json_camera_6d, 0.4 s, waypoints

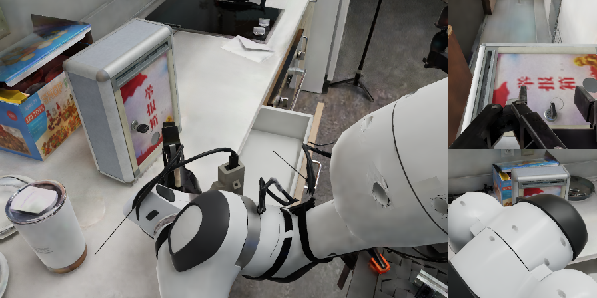R -99 -20 694, -19 -68 71, -1 72 69, 56. Camera 808, 0 -73 -68
{"arm": {"position": [-0.099, -0.020, 0.694], "rotation": [0.981, -0.128, 0.144, -0.007, 0.724, 0.690], "gripper": 0.056}}

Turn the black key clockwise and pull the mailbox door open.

{"arm": {"position": [-0.104, -0.009, 0.699], "rotation": [0.976, -0.151, 0.157, 0.003, 0.730, 0.683], "gripper": 0.055}}
